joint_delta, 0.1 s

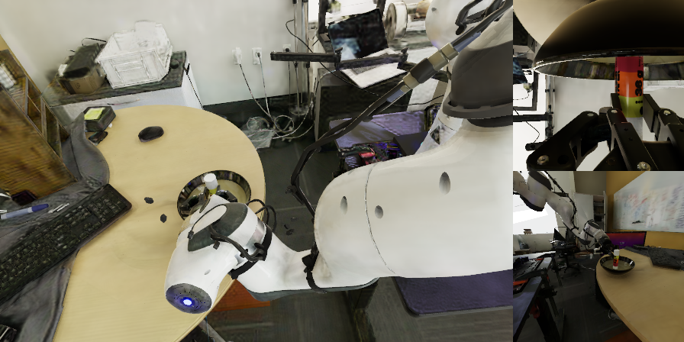R joints 69 79 -54 -105 -3 126 120, 558 -48 95, -2 -93 -37, 100 -2 0, 28. Camera 432 450 634, 1 -71 -70, -99 9 -11

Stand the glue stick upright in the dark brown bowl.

R487518504522489500510472
